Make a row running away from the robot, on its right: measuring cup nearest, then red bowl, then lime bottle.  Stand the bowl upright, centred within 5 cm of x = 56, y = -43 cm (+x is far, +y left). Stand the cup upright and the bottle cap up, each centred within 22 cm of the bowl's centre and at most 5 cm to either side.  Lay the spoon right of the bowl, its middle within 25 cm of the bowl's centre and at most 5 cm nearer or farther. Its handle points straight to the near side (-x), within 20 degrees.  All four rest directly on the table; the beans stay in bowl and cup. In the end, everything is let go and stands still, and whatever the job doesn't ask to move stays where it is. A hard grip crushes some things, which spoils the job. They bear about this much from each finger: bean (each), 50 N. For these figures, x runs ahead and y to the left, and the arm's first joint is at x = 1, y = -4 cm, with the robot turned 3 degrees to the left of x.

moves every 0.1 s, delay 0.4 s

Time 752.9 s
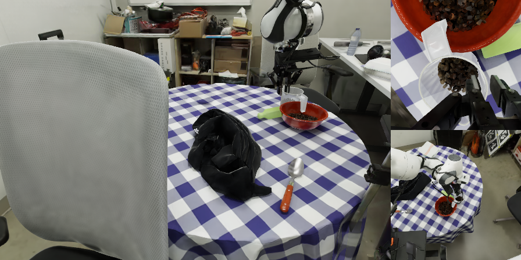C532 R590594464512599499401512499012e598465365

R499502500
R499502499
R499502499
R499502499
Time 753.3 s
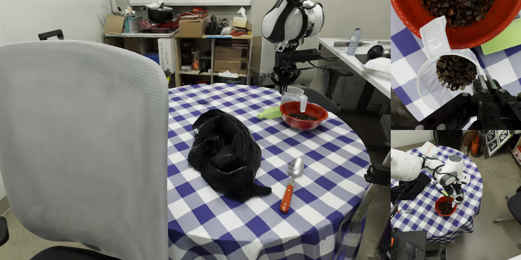C532 R590594465510599499401510500004e599465366

R499502499
R499494499
R500486499
R500473498
R500461498
R501452497
R503447494
R506457488497500498496
R509469484496500497496
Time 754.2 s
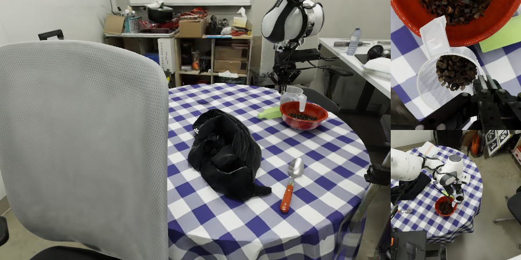C532 R589592466509600501400509500004e599464365

R510479483496500497496
R510485483496500496496
R509486484496500496496
R508485485497499497496
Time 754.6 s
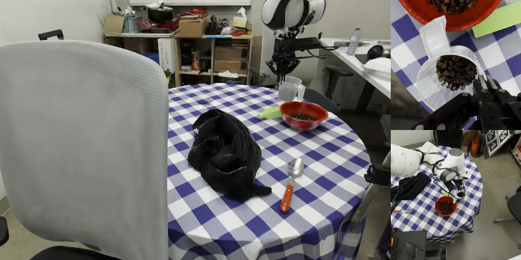C532 R587583469507600503400507500004e600460364

R507485488497500497496
R506488491
R504493495
R502498498
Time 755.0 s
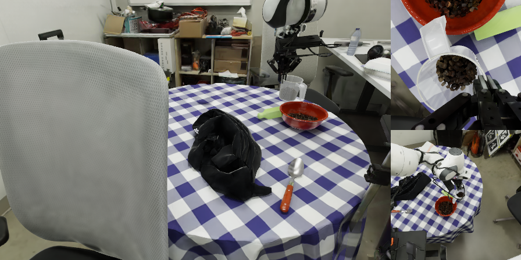C532 R588582467509600502400509499004e600457364

R501502500
R500504501
R499503502
R498502504
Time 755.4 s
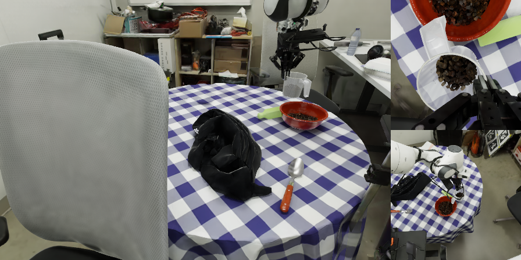C532 R589578464511599499401511499004e599454362

R498502504
R499502504
R499502504
R499502504
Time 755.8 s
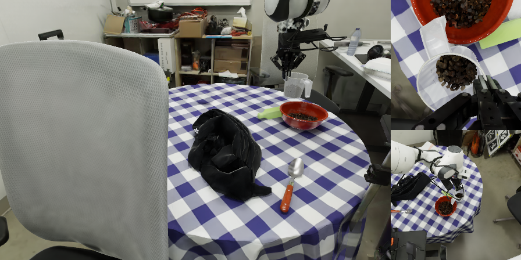C532 R590578464511599499401511499004e599455362

R499502504
R497506512501493500496
R494510520501486500496
R493514525501480501496
R492516527500477502496
R492518528500476502496
R493518528500475502496
R492520527499475502496
R492521524499476502496
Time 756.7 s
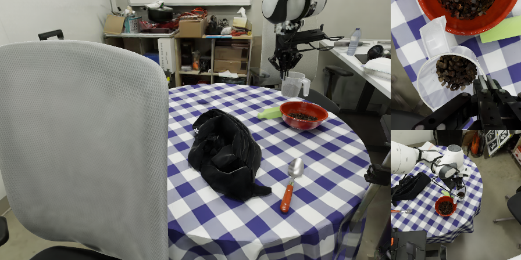C532 R588580468512599502402512484004e599458364

R493518519499482502496
R495517513499488502496
R496516509499492502496
R496514507499494502496
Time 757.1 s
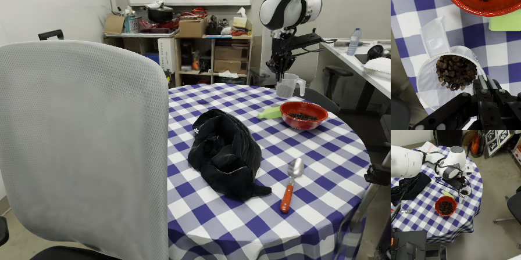C532 R587585475511599505409512461004e601466367

R496513506499496502496
R497511506499497502496
R498511505499497502496
R498510504499498502496
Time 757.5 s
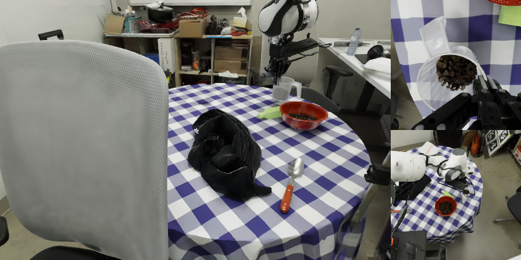C532 R586590477510599506413512452004e603472369

R498510504
R498507503
R498504503
R498503502
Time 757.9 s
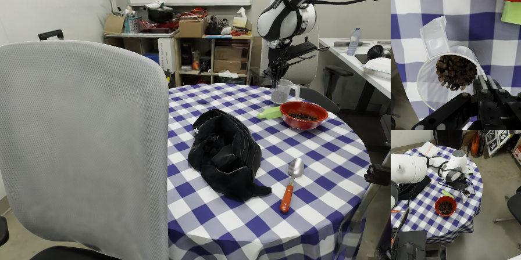C532 R586593478511599506414512451004e603475369

R499503502
R499503502499499502528
R499503501499499501528
R499503500499499501527
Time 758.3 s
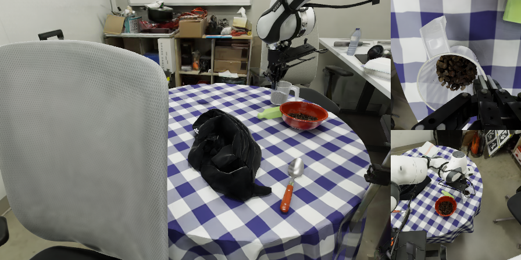C532 R586594478511599506414512451004e603477370

R499502500499499500518
R499500500499499500509
hold
hold
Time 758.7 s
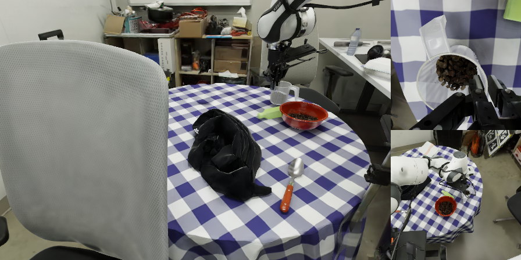C532 R586595479509599506414511450022e604478370

hold
hold
hold
hold
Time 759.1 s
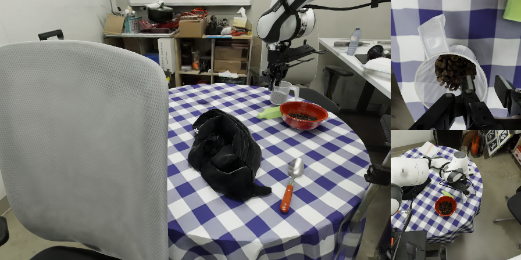C532 R585595479509599505414510449031e604479370

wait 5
R500490499
R499480498
R497467496
R496457493500499499500
R494462483500492496500
R493471474499486492500
R492485467499481489500
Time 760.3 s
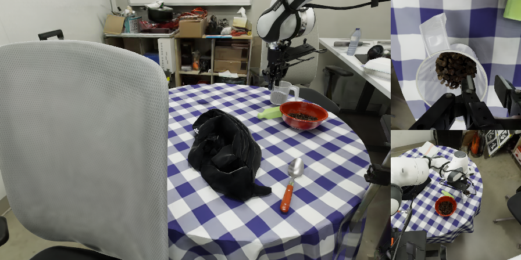C532 R585593480509599506414510449031e604477370

R493494466499479487500
R496499469500478487500
R498500473500477487500
R500500476500477487500
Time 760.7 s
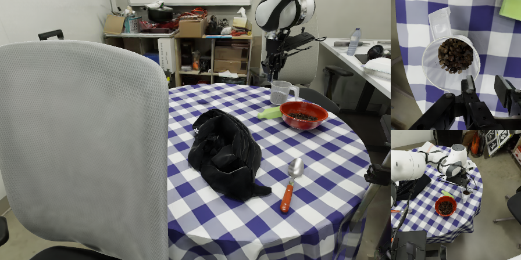C532 R581584476514599507424515437031e601470367

R500499478499477487500
R500499480499477487500
R499499481498478487500
R498499481498478487500
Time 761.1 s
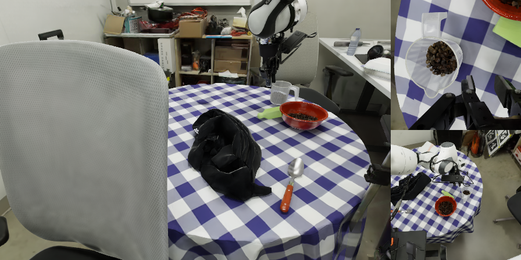C532 R578586470524597509441522423031e596467364

R498499482497478487500
R498500482496478487523
R498501482495478486523
R499502482494479485520
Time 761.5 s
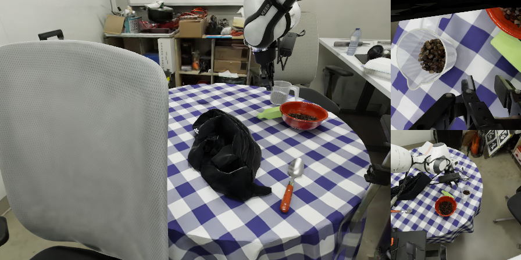C532 R576588465535593512464525410031e591466361

R499503482494479485511
R499504482493480484500
R499505482493480484500
R498505483492481484500
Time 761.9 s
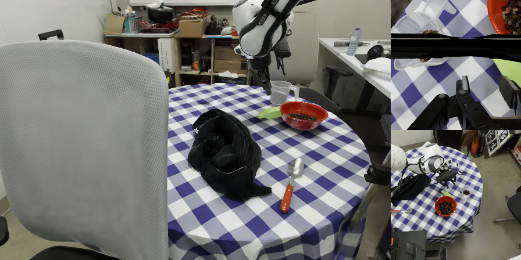C532 R574590460544588516489523403051e586466358

R497506484492481484500
R497506485492482485500
R496505489493484486500
R497504492494487488500
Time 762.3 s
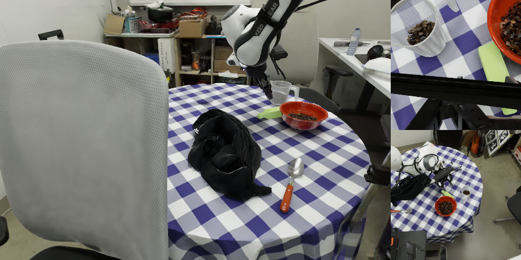C532 R572592454554582519515513402055e582469355

R498502497497491491500
R499503499498493493500
R500504501498493493500
R500505500497493493500
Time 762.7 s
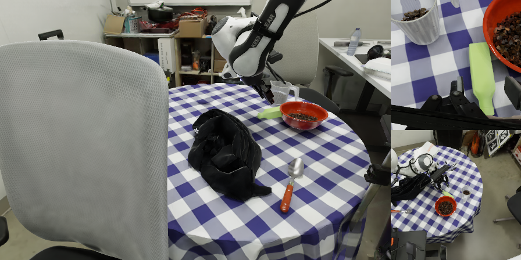C532 R571594449561577521530502405055e579471353

R500506500497492493500
R499505500497493493500
R499503501499496495500
R498500502500498497500
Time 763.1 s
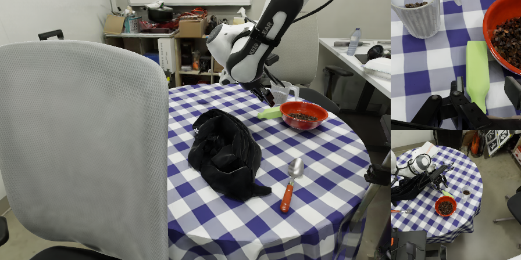C532 R571596448564574522537496407055e577473352

R498499503
R498498503
R499498503
R499498502
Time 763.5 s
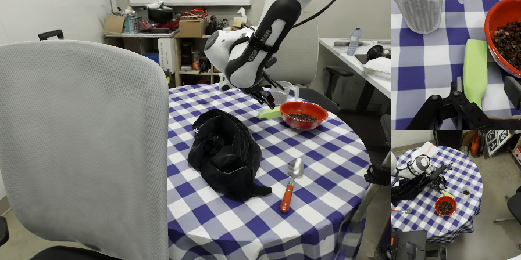C532 R571598447566572523541491409055e577476352

hold
hold
hold
hold
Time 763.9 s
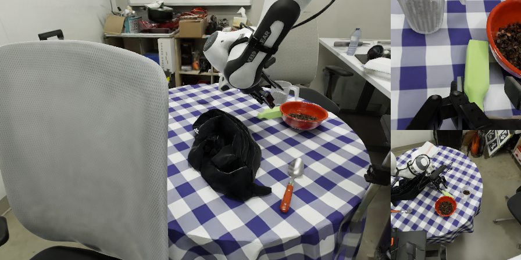C532 R571597448566571524542491410055e576477352

hold
hold
hold
hold
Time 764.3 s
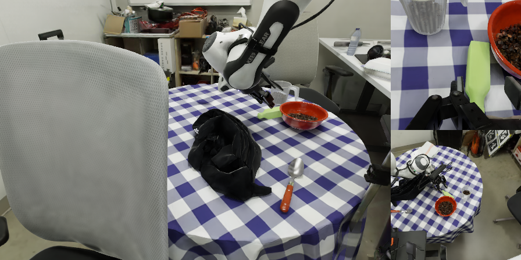C532 R571597448567570524542491410055e576477351

hold
hold
hold
R504510501503504502500
R508519502507508503500
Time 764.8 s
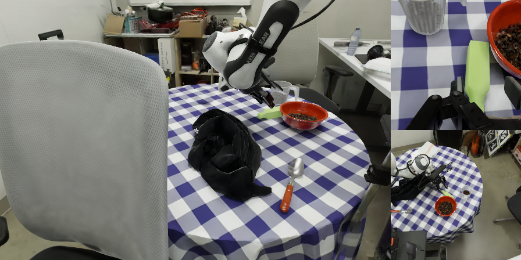C532 R571597448567571524542491409055e576477351

R510527503508508503500
R511531506508507503500
R507529507506504503500
R504524508504502503500
R501516508503501503500
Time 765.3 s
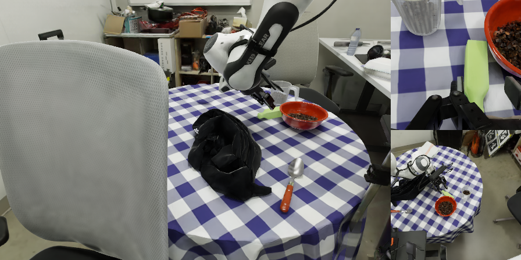C532 R573601447568570522536495407055e576480352

R498509508503500503500
R497505507503500503500
R497504506503500503500
R498504505502500503460
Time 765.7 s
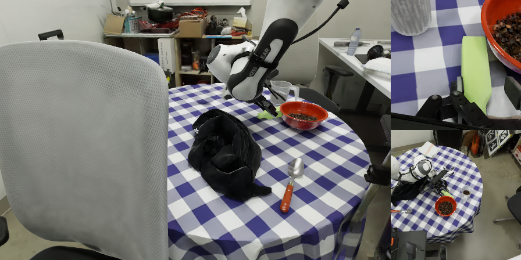C532 R576607447568570522534497406055e576484352

R498504505502501503460
R499504504502501502460
R500503503501500502460
R500503501501500501467
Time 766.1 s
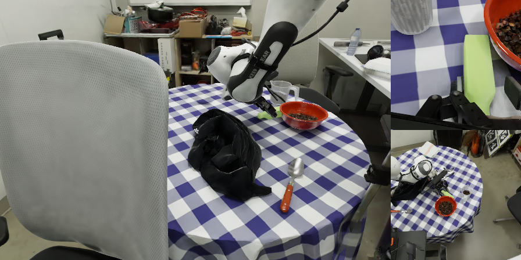C532 R575607448568570523534498406051e577485353

R499503500500500501470
R499503500500500501470
R499503500500500500470
R499503500
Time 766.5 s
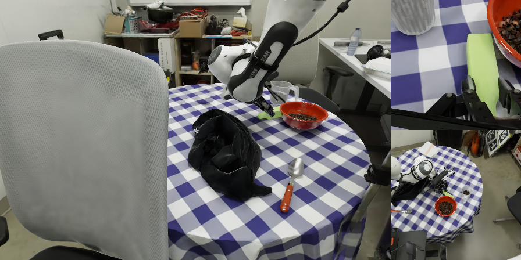C532 R575607449567570523533500406030e577485353

R499503500
R499503500
R500503500
R492500506
R485497512
R479486518
R477475519
R481464515497500498490
R485456510497500498490
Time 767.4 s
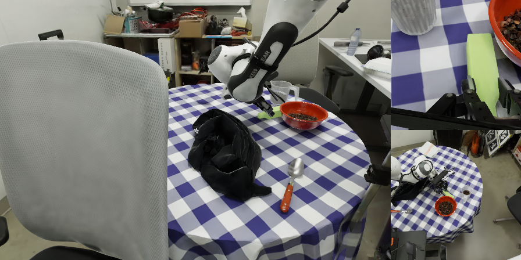C532 R574607451566571525534501406030e578487353

R492465503496501498490
R498474497496501498490
R502482493495501497490
R504485492495501497490
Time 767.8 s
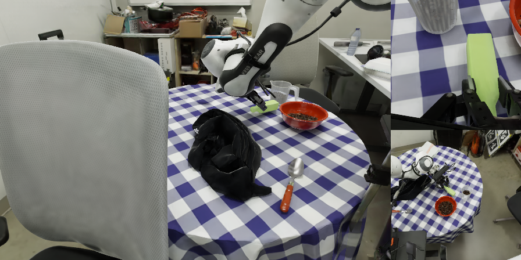C532 R567602458565571527535504406030e579490354

R504486491495501497490
R504486492495502497490
R502487493496502498490
R500489494497501499490
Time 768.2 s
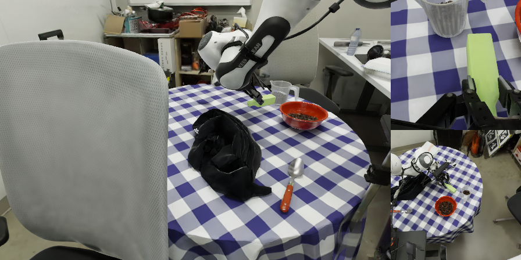C532 R566599459565571527535504406030e579489354

R499494496
R500498497
R502501497
R502502498
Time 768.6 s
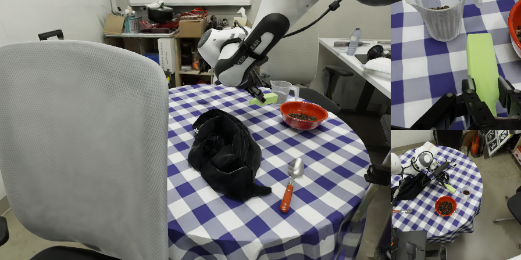C532 R567596458566571524534500406030e579488354

R502502499
hold
hold
hold
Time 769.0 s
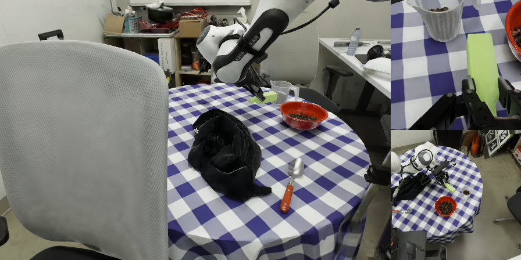C532 R567595457567571523534499406030e579487354

hold
R495499501498501508490
R491499502496501515490
R488498503493502522490
R489496504492502525490
R490495503491502526490
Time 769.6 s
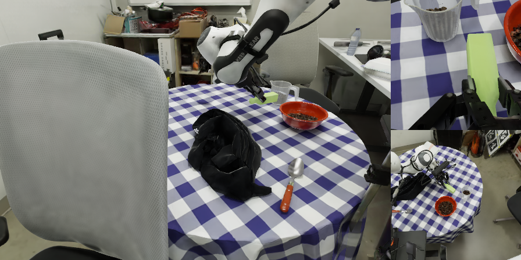C532 R566596457565573522533499406030e580485355

R490495502491502527490
R489497500490502527490
R488498499491502526490
R488498500491503526490
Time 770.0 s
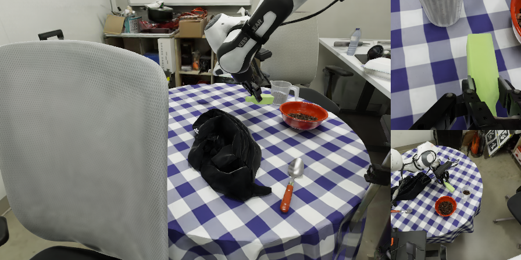C532 R563595458549586516531500405030e583479358

R488498501492503526490
R488498502492503526490
R489498504492503526490
R490498505492503526490
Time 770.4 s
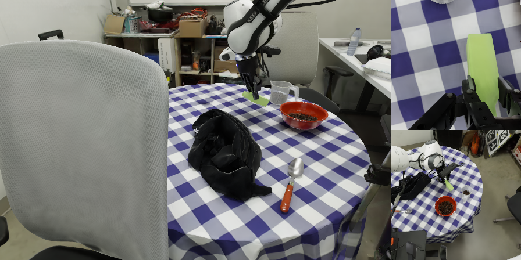C532 R558594458525597506528499404030e592471363

R490498506493503526490
R490498507493504526490
R489499507493504526490
R488500509494505526490
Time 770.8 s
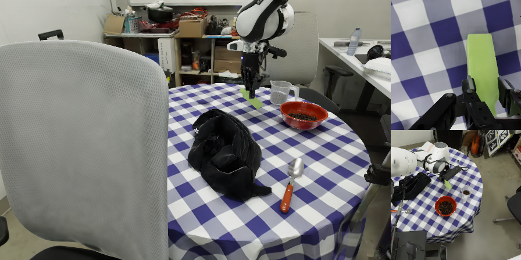C532 R554593458498600496524497403030e601468367

R487503510494506526490
R486505511494506525490
R485506513494507526490
R481505517495508526490
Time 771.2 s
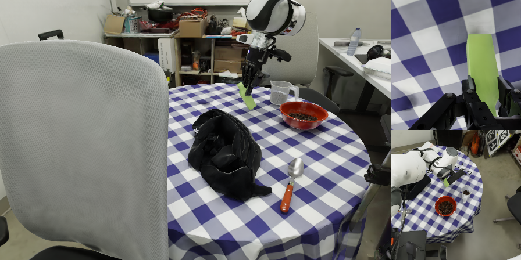C532 R549589457472595488522494403030e611469371

R478504519496510526490
R474504522499512522490
R472505523502513517490
R474506524505513512490
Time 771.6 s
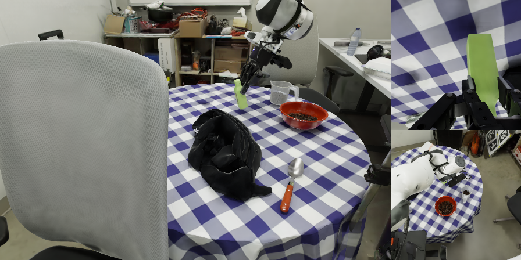C532 R542587457448584484518492402030e619472374

R483508521505510507490
R492516518504508504490
R500523516504507501490
R503526516504506500490
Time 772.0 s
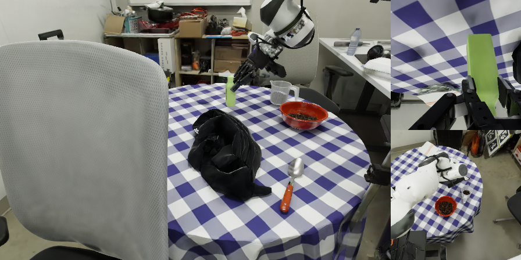C532 R533585459431572489509494401030e623477375

R504527515504506500490
R504525515504505500490
R505521516504504500490
R506520516503504500490
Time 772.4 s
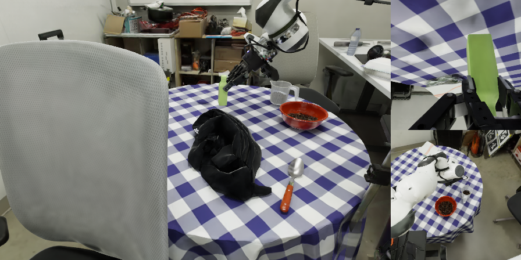C532 R528586461429570494505496400030e622480375

R507520517503504500490
R507521517503504500490
R507521517503503500490
R507519516503503500490
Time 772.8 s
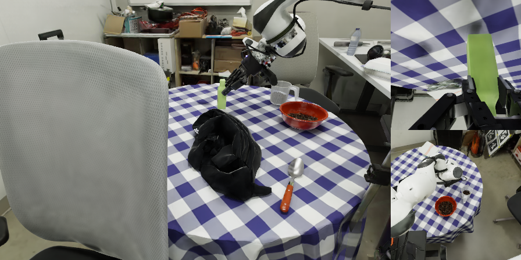C532 R528589460430571495504497400030e621482375

R508517516503503500490
R508516516503503500490
R508515516503503500490
R508514516503503500532
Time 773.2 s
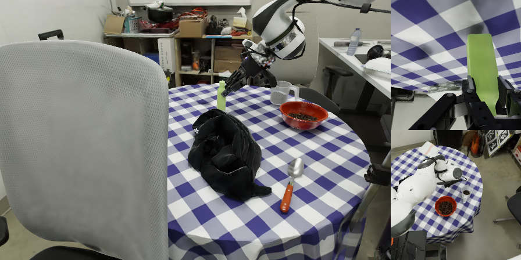C532 R527591460429571496503497400030e620483375

R507512515503503500532
R506508514502503500532
R504502511502502500524
R502498507501501500515
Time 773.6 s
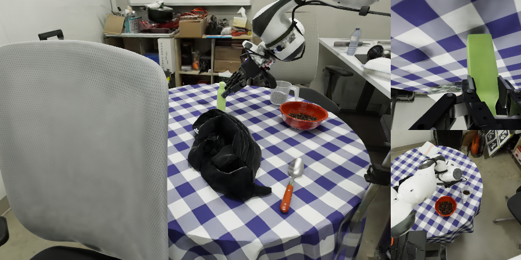C532 R528593461429571497503498400030e620485375

R500496504501500499507
R500497500
R501499498
R502500497
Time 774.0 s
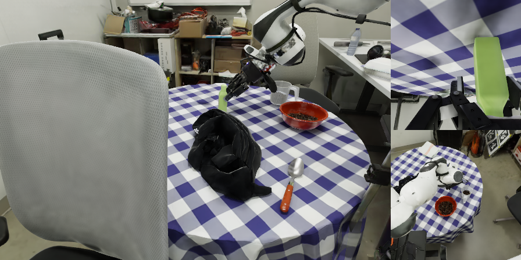C532 R529596464429570500500500400062e620488374

R503499498
R502499498
R502498498
R501498498
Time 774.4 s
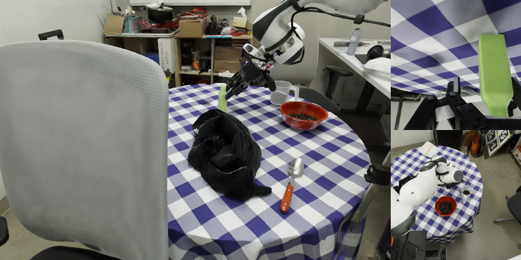C532 R529595465429571500500501400062e619489374

R501498498
R501498498
R501498497
R501499497
R501499497
R501500497
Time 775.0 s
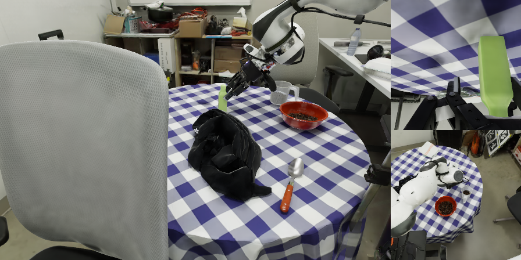C532 R529595465429571500500501400062e619488374

R501500498
hold
hold
hold
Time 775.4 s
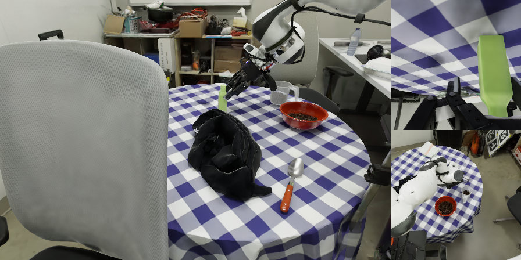C532 R529595465430571500501501400062e619488374

hold
hold
hold
hold
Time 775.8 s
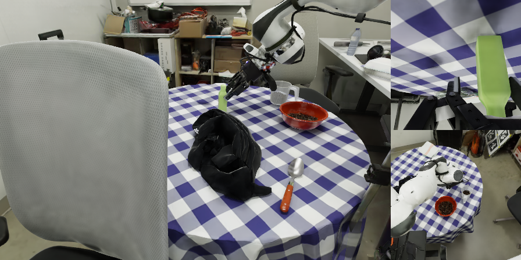C532 R530595464430571500500500400062e620487374

hold
R505492500
R511484500
R520473500
R527465500499500499500
R535465497496502494500
R540468493493504488500
R536477490492504487500
R538484487490504483482
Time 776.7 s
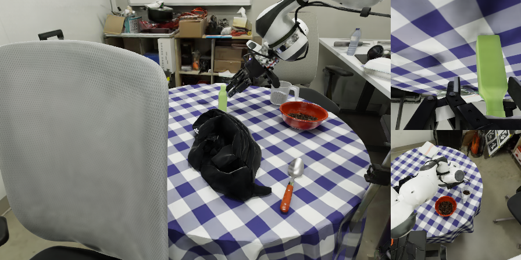C532 R534590466430572500500500400062e622481375

R541490486489505481482
R535495487491504483485
R536497488491505483494
R539499488490506482500
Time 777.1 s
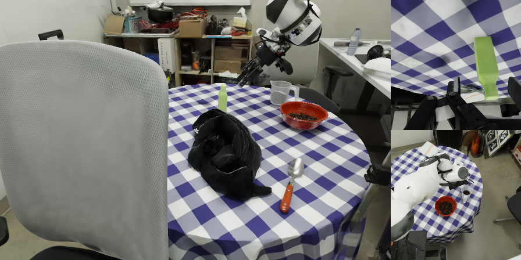C532 R547582465439579498492492401054e626469374

R534500489491505485500
R535500490490506485500
R537499489490507485500
R534500490490506486500
